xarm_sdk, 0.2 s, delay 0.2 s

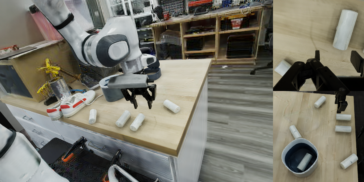R 407 -118 73, 1 -2 -100, -18 98 -2, 58. Camera -21 -418 433, 71 52 -48, 48 -85 -22
arm.set_servo_cartesian([406.9, -118.1, 73.3, -178.9, 0.5, -169.5])
arm.set_gripper_position(560)

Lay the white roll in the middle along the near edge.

arm.set_servo_cartesian([485.4, -189.6, 75.4, -179.9, 0.3, -130.3])
arm.set_gripper_position(558)
